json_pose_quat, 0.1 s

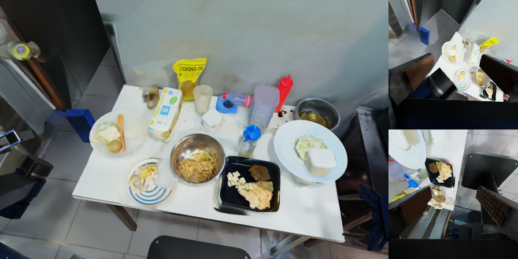R 243 -331 318, 20 46 -87, -96 -7 -26, 75. L 277 493 393, 74 -6 -67, 34 -83 44, 75. Camera 17 -1 931, 56 9 -82, 16 -99 0
{"right": {"position": [0.243, -0.331, 0.318], "rotation": [0.245, -0.727, 0.637, 0.078], "gripper": 0.075}, "left": {"position": [0.277, 0.493, 0.393], "rotation": [0.143, 0.878, 0.254, 0.380], "gripper": 0.075}}

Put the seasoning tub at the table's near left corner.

{"right": {"position": [0.233, -0.297, 0.305], "rotation": [0.243, -0.591, 0.743, 0.197]}, "left": {"rotation": [0.143, 0.878, 0.253, 0.380]}}
